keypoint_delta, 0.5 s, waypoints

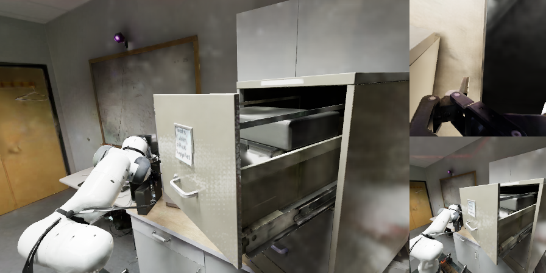R -402 620 1264, 5 99 14, -98 2 21, 87. Camera 756, -1 23 97, 100 5 0

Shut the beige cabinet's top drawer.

R452342371523488458516514459
